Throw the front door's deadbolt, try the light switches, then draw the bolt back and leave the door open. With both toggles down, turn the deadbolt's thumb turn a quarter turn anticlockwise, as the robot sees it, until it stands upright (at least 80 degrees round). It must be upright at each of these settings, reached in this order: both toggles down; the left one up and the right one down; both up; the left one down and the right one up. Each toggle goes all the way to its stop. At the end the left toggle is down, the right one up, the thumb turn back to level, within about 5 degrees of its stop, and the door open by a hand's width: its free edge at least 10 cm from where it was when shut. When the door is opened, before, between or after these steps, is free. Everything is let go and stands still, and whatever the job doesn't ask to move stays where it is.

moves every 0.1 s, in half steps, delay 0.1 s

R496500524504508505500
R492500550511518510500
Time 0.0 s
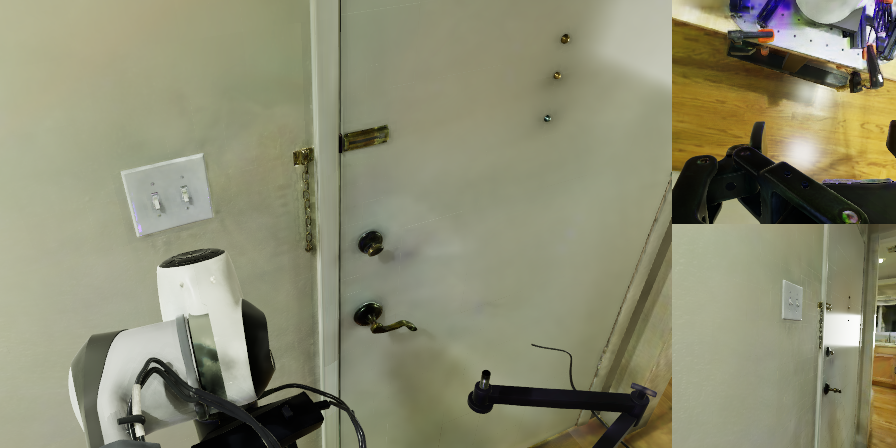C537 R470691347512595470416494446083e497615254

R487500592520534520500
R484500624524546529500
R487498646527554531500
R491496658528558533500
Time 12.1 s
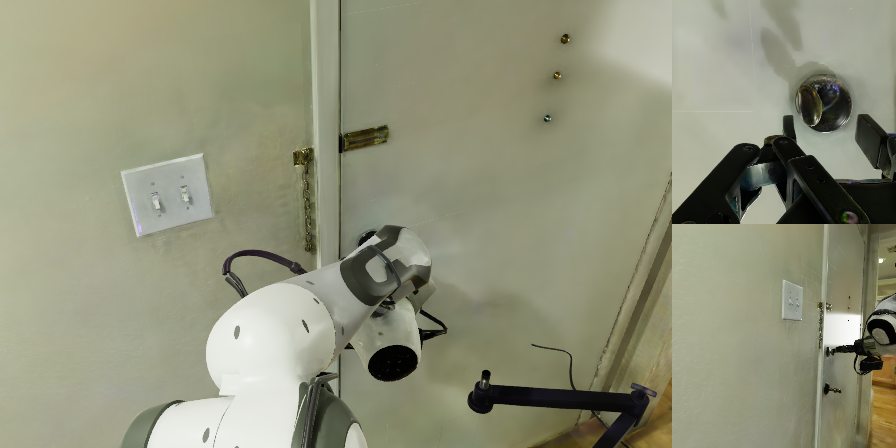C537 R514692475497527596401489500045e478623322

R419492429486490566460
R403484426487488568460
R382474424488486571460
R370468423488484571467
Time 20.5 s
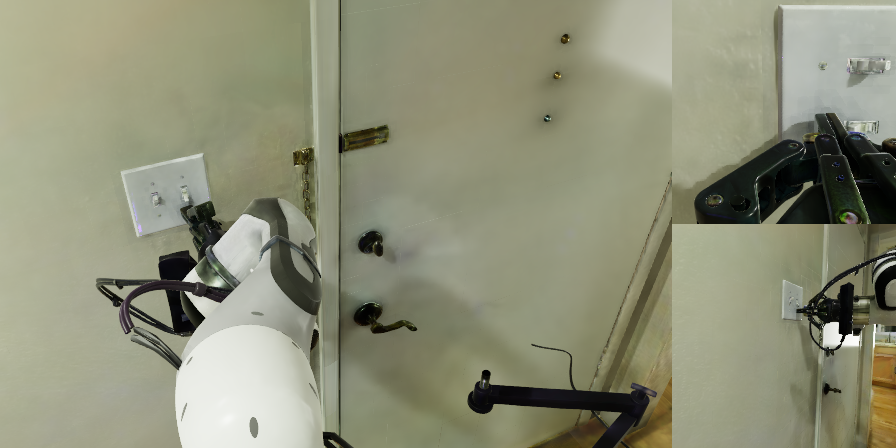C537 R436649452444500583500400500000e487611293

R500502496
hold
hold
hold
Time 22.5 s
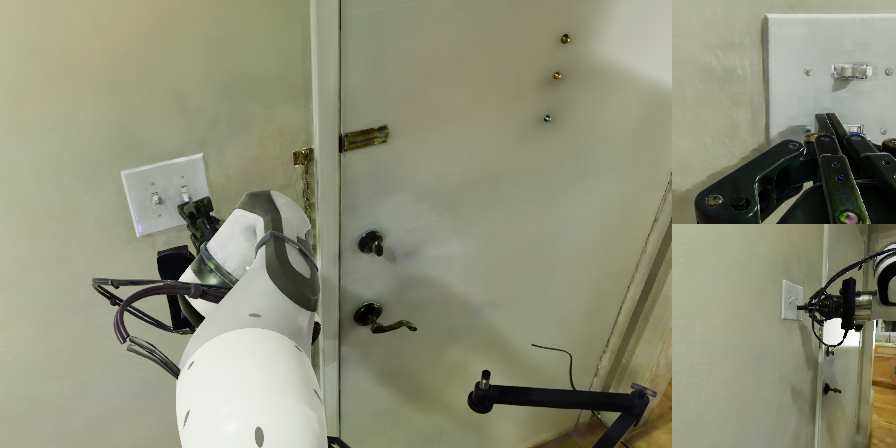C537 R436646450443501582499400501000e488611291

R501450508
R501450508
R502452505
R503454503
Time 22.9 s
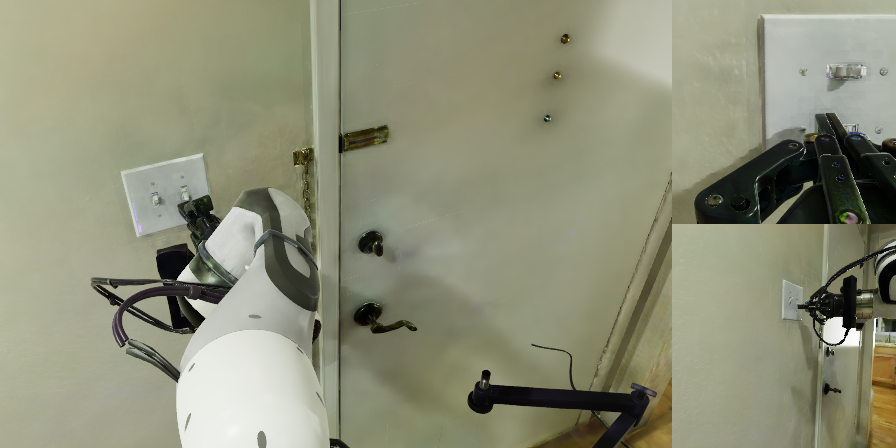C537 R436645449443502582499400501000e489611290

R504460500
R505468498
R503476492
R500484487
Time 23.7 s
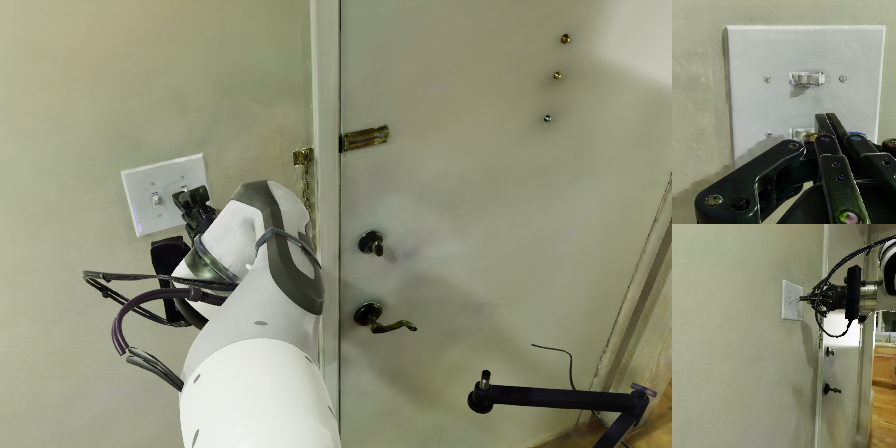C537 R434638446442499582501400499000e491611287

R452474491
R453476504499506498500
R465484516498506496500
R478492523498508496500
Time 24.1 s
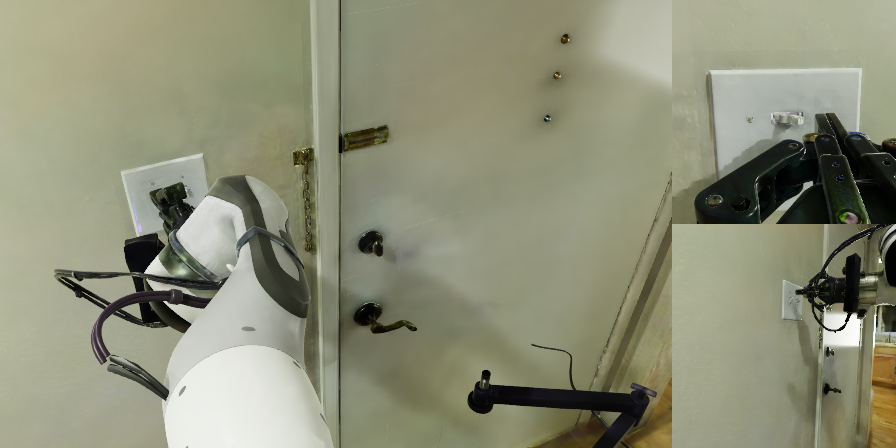C537 R427634443442499581501400500000e490611286

R488500527498508496500
R492504526498508496500
R496504524498506496500
R497502521498506496500
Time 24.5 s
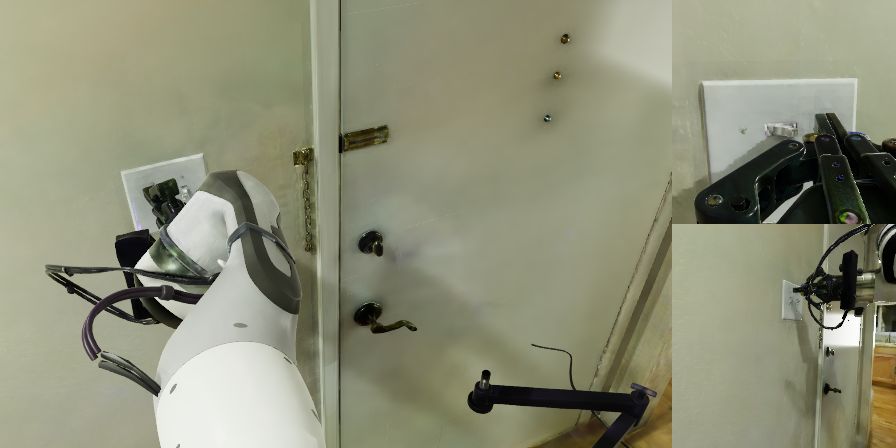C537 R426634444442499581501400500000e490611287

R498500519498506496500
R498500519498506496500
R497500517499506498500
R497502512
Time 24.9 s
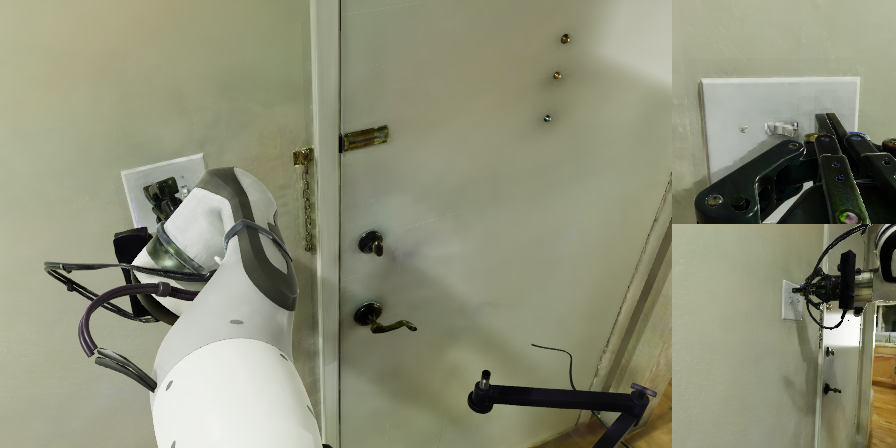C537 R426633445443500582501400501000e489611288

R500502509
R502502505
R504500500
R504498498
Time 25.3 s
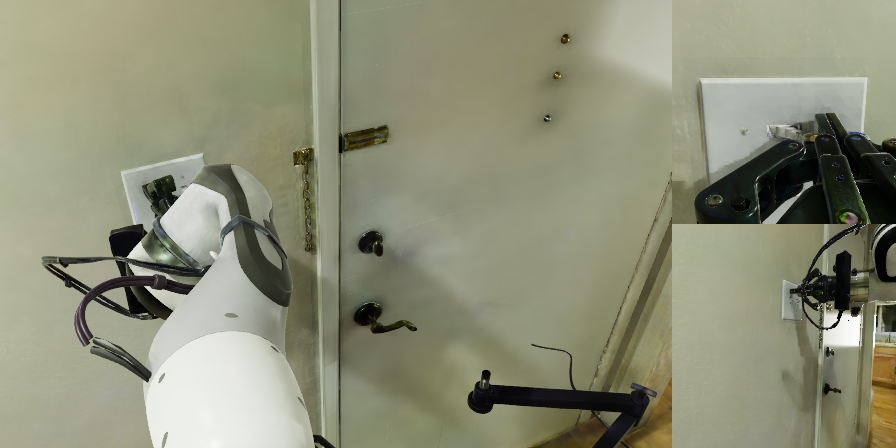C537 R426634446444501583500400501000e488611289

R502498495
R500498496
R500498496
R500498496
R500498496
R500498496
R500498496
R500504496
R500510496
R499514498
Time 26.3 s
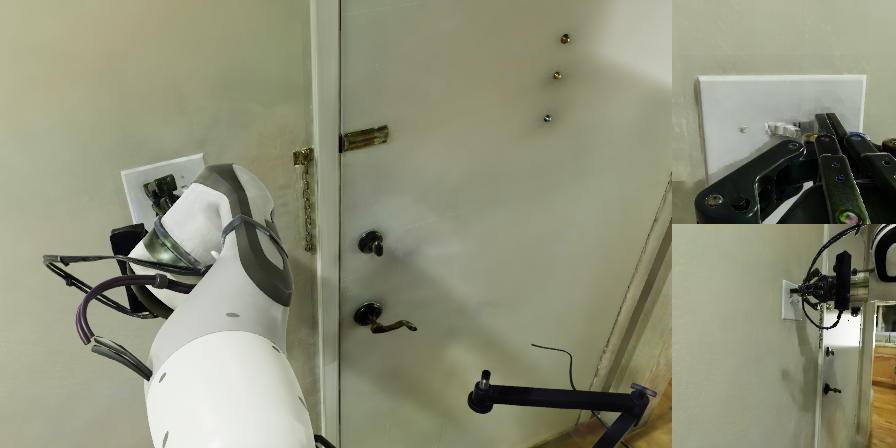C537 R426634447445500583500400500000e488611289

R499520498
R499526498
R497530499
R498534501
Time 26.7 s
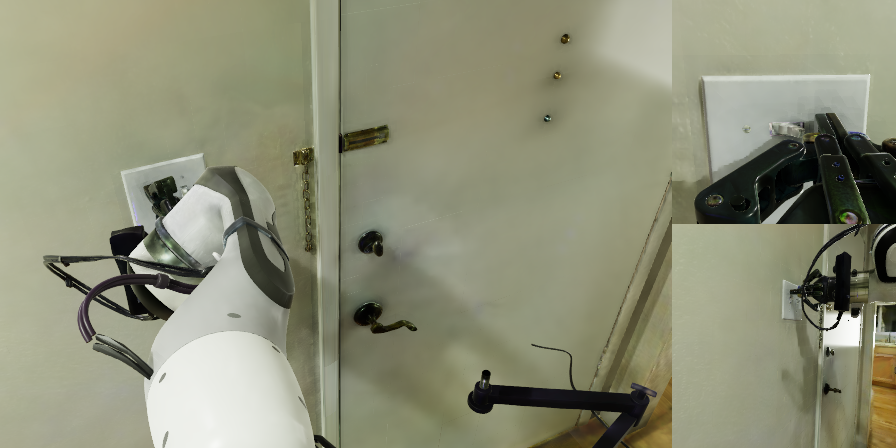C537 R426635446445501584500400501000e488611289

R499534503
R499534503
R499542503
R499546503
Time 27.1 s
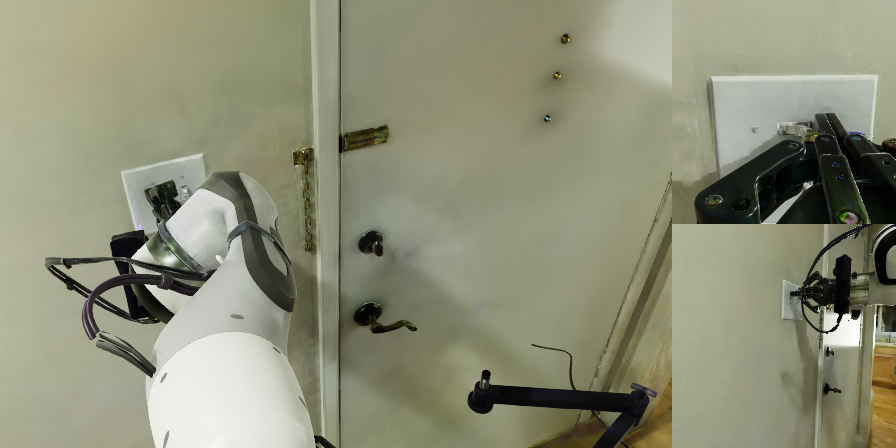C537 R426636446445500584501400500000e488611289

R498552501
R498554501
R500558500
R499560498
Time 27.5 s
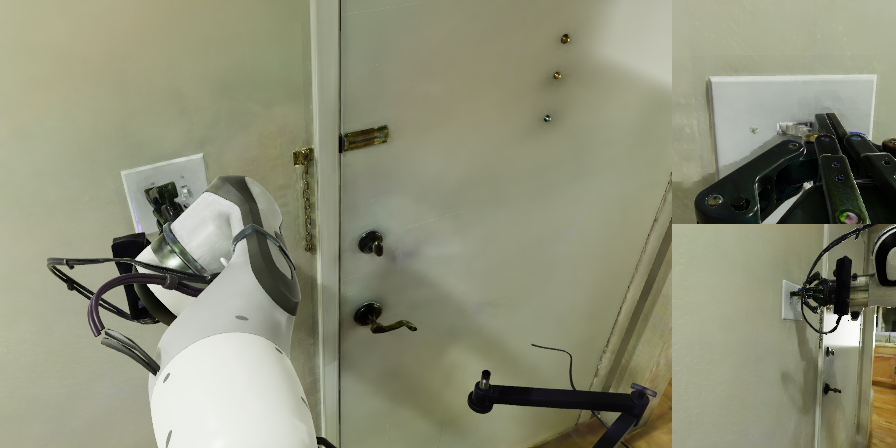C537 R426636446445498584502400499000e488611289

R500562496
R501562493496498495500
R503560492496498495500
R505556487494498496500
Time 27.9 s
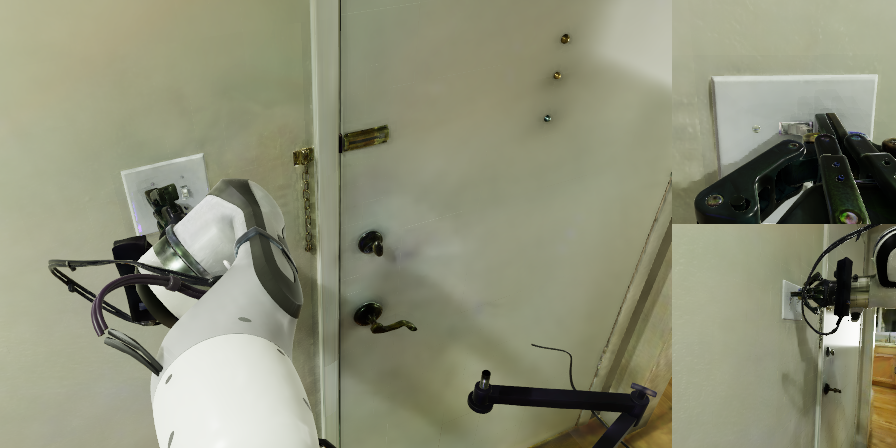C537 R426637445445498584501400498000e488611289

R506552484495498498500
R512546479
R519534474
R539528476
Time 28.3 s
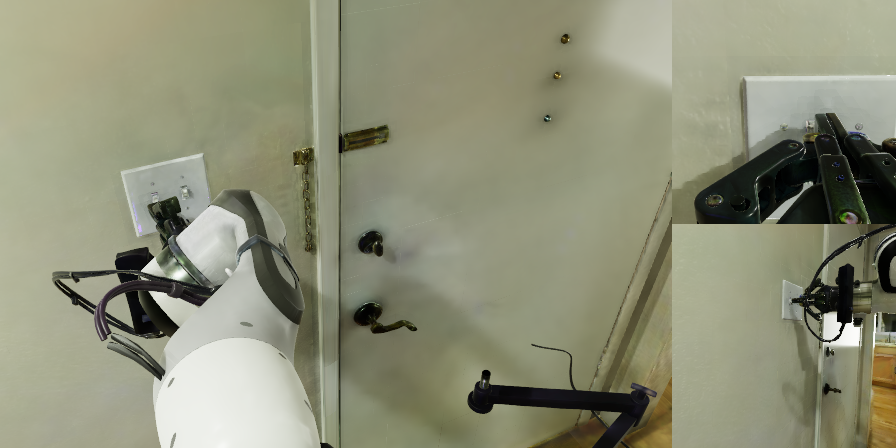C537 R427643444445501583500400501000e489611288

R556528474
R577552485506498489500
R588574495508500479500
R602600506508500465500
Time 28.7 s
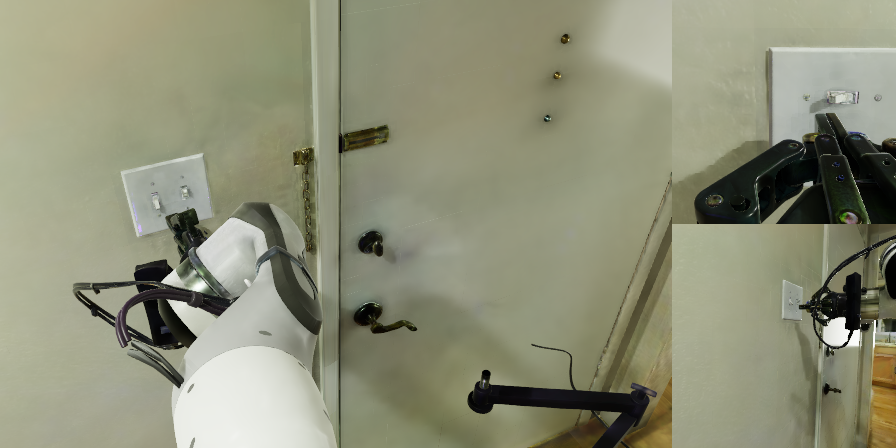C537 R437649444447503585495400501000e491611287

R610616516509502456500
R621622524510502449500
R625622533508502446500
R630616540508502441540
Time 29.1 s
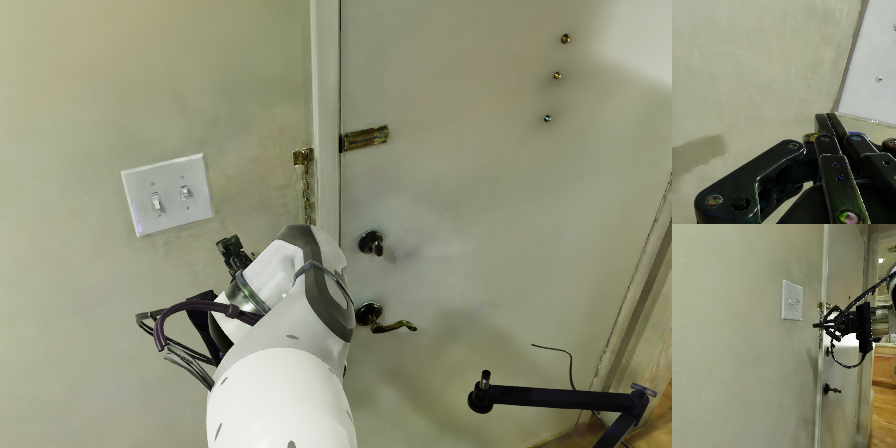C537 R456665447453512587471404498000e491611289

R634612544509504439540
R637600550510504434540
R639590555511504431540
R634574562510504430534
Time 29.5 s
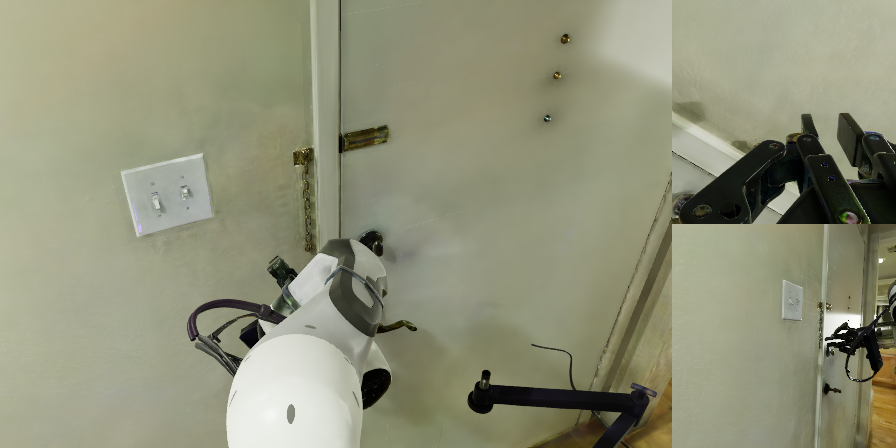C537 R480682453465523591439421496033e488612297

R631564566509506428525
R621554568509506428517
R617548568508508426508
R609538567508510426500
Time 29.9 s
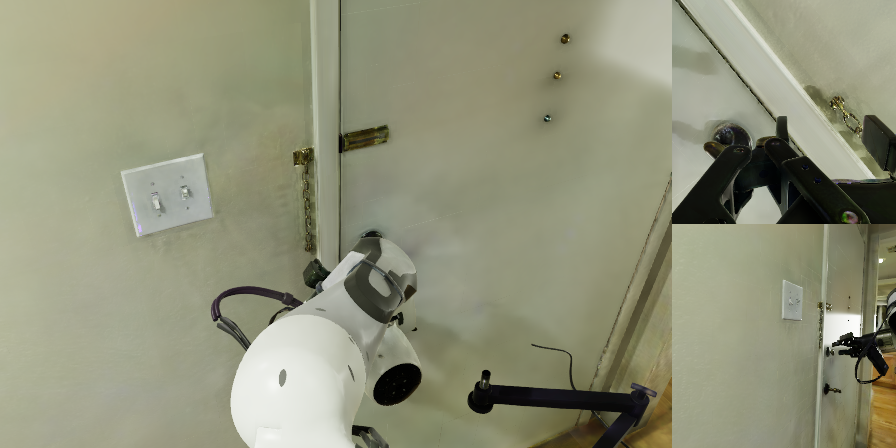C537 R497688459476528593417444495054e485615305

R602532566508512426500
R588526563508512426500
R580524560506512427500
R565522561505510438500
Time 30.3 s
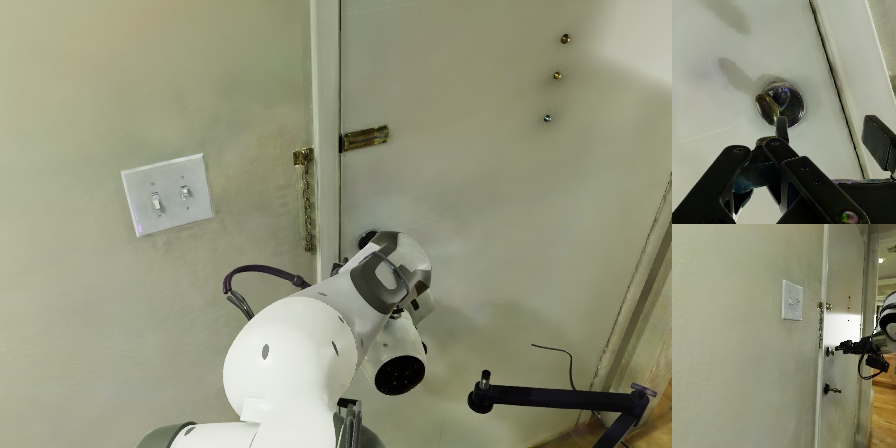C537 R512691468494528596402482500054e481619315

R552520562503508448500
R535522557514498467500
R523522551525488482500e496532554
R516522545533480491500e506532552
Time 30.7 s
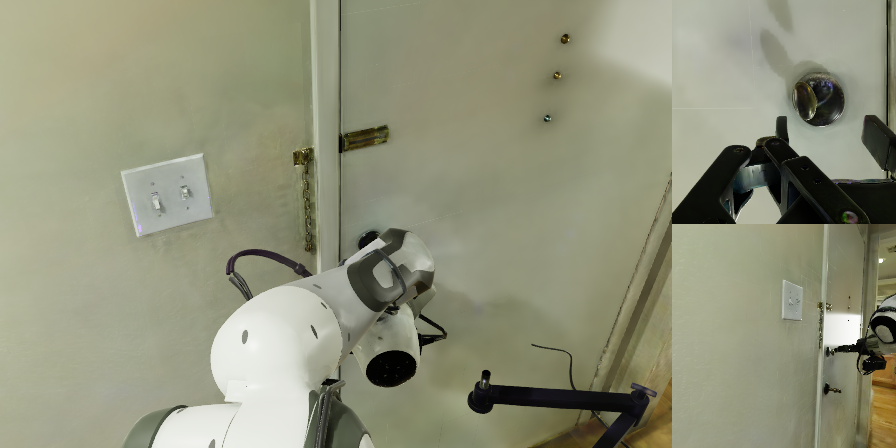C537 R515692474498523597400497499054e479623322

R520524539539476498500
R516526535538476501500
R509528533538474502500
R501526532529480502500
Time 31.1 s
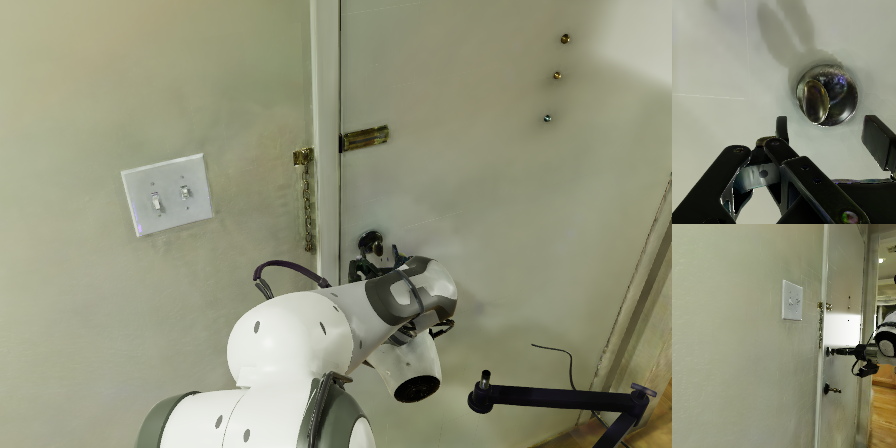C537 R517692480486503599401499486054e479627329

R499526531521484502500
R497520528512490501500
R497512528507494501500
R498508521
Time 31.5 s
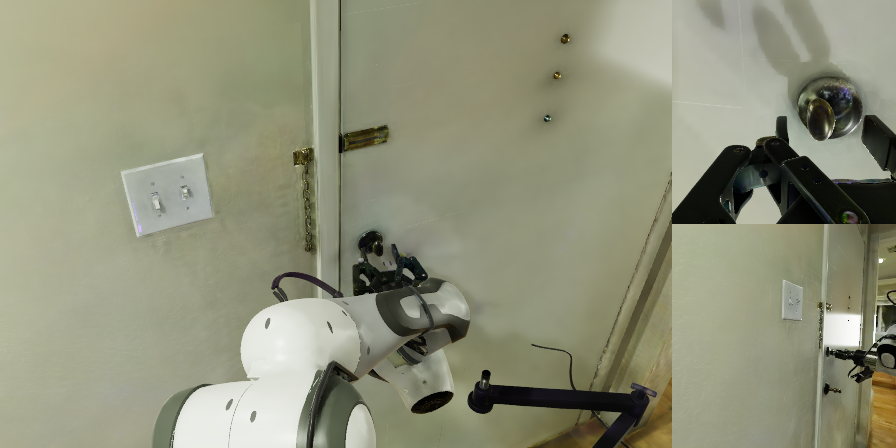C537 R516694484481494598402500481054e480632335

R500508515e518510511
R504510509e519506509
R507514506
R508514503
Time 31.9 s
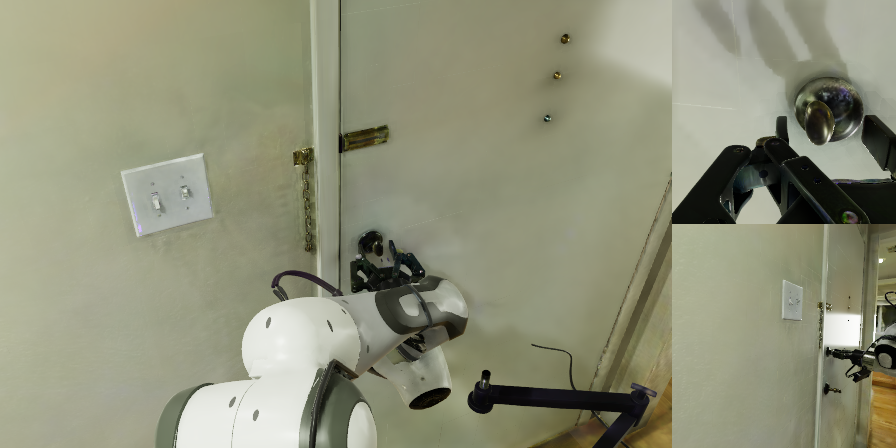C537 R516694485481493598402500481054e480633336

R505512502
R503510501
R501508502
R498506501
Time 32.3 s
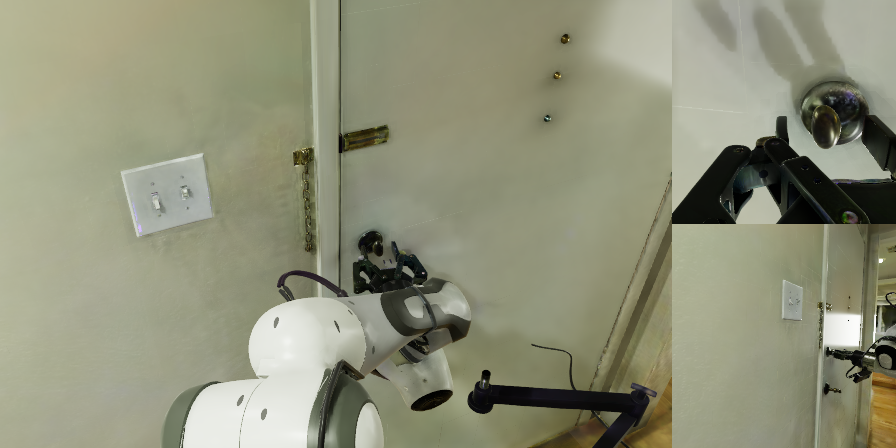C537 R517695485481493598402499481054e482633336

R496506502
R496504500
hold
hold
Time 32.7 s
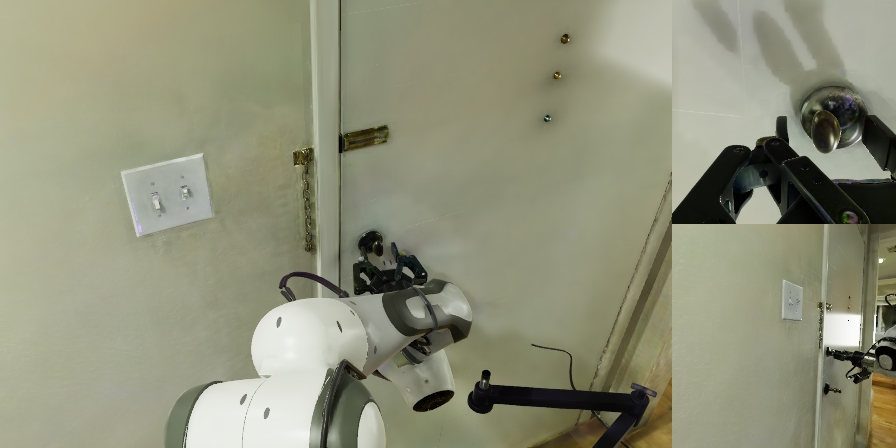C537 R517696485480493598402500480054e482634337

hold
hold
R500498500500500500460
R500498500500500500460
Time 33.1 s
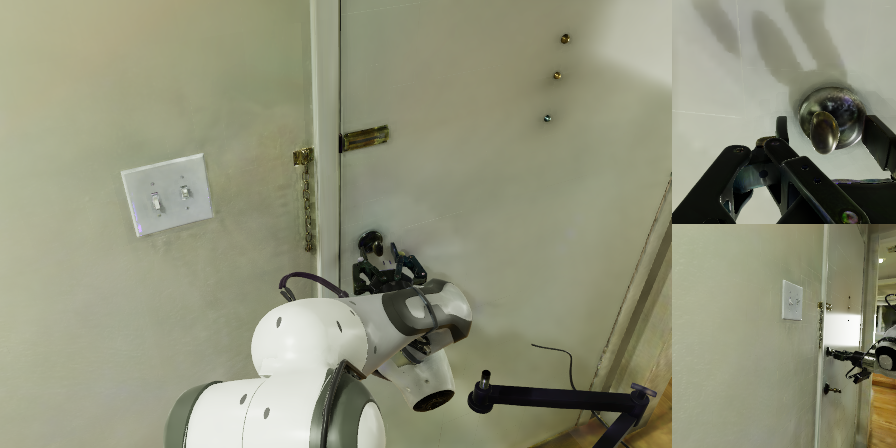C537 R517696485480493598402500480051e482634337

R500498500500500500460
R500500500500500500460
R500500500500500500467
R497500499500500500476
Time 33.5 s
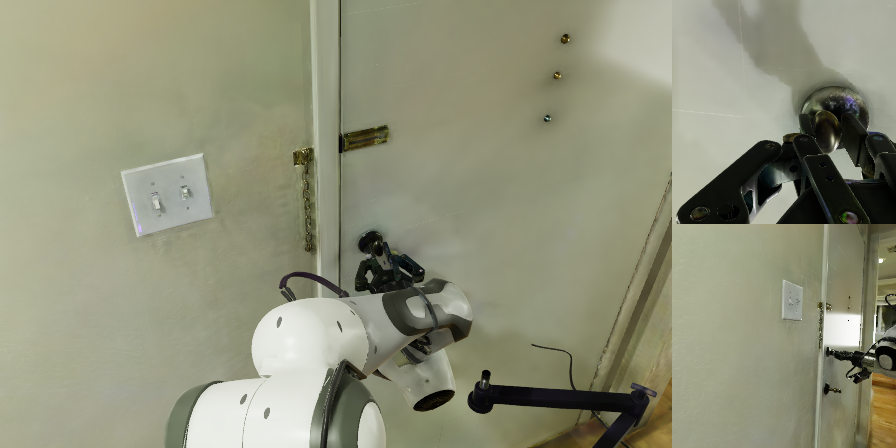C537 R517696485480493598402500480021e482634337

R496500500498500501479
R496500500498500501479
R496500500498500501479
R496500500
R496500500
R496500500
R496500500
R495500498494500516490
R495500498490500531490
R495502498487500543490
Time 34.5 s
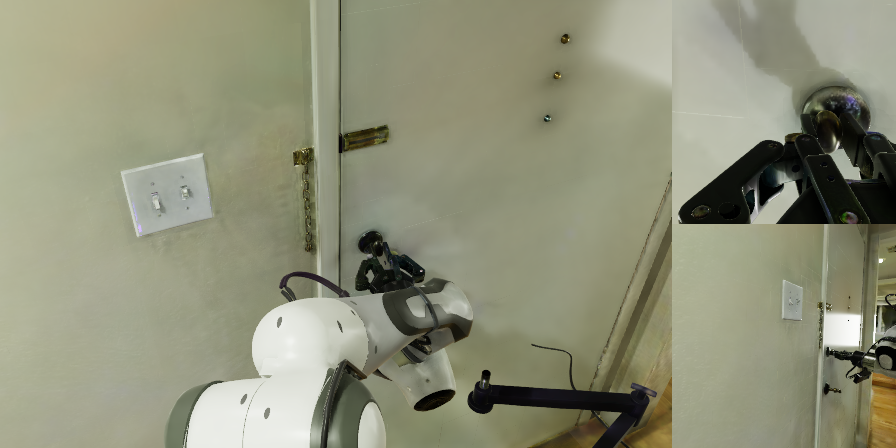C537 R517696485480494598402494480021e482633337

R495502498486500550490
R495500498485502553490
R495500498483502554490
R495500498483502554490e524486485
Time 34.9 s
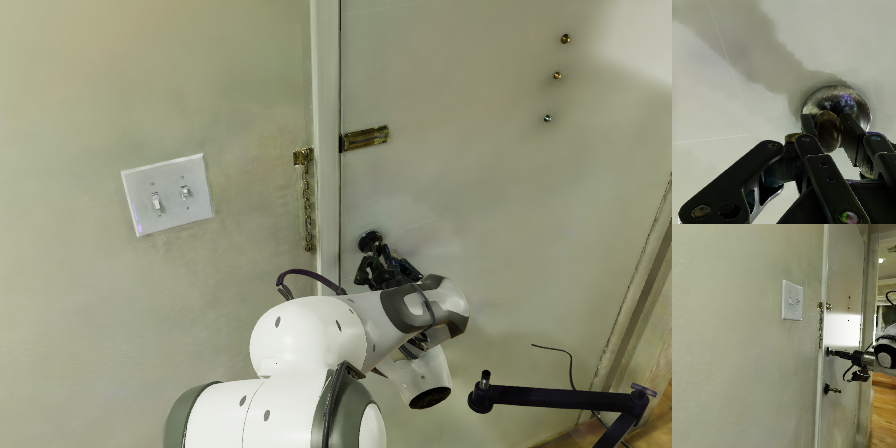C537 R517696485483497598407468483021e482632335

R497500497483502554490e526486486
R497500499484502556490
R497500499484502556490
R497500499484504556490
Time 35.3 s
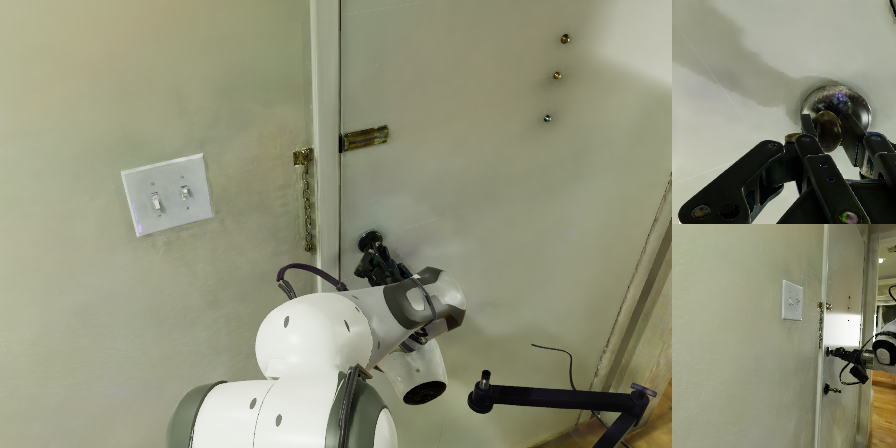C537 R517696485484502599419443488021e484631334

R497500499483504554490
R497500499483506554490
R497500499483506554490
R499500498483506554490
